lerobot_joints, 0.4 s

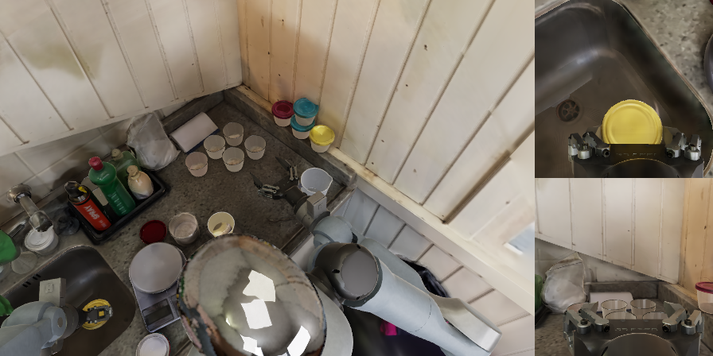R joints -116 68 59 143 36 -5 11, 373 -372 354, 99 -14 -8, -14 -99 1, 90. L joints 98 60 -36 -117 -126 17 0, 430 218 193, 24 -17 -96, -58 -82 0, 81. Camera -56 53 1200, 38 -40 -83, -72 -70 0
{"right_j1.pos": -116.4, "right_j2.pos": 68.3, "right_j3.pos": 59.2, "right_j4.pos": 143.4, "right_j5.pos": 36.2, "right_j6.pos": -4.8, "right_j7.pos": 10.6, "right_grip.pos": 88, "left_j1.pos": 98.0, "left_j2.pos": 60.4, "left_j3.pos": -36.4, "left_j4.pos": -117.2, "left_j5.pos": -125.7, "left_j6.pos": 17.0, "left_j7.pos": 0.4, "left_grip.pos": 78}

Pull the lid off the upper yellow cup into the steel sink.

{"right_j1.pos": -109.1, "right_j2.pos": 70.0, "right_j3.pos": 57.1, "right_j4.pos": 143.4, "right_j5.pos": 35.0, "right_j6.pos": -11.6, "right_j7.pos": 22.4, "right_grip.pos": 87, "left_j1.pos": 109.8, "left_j2.pos": 61.8, "left_j3.pos": -38.5, "left_j4.pos": -112.6, "left_j5.pos": -126.3, "left_j6.pos": 12.2, "left_j7.pos": -3.4, "left_grip.pos": 39}
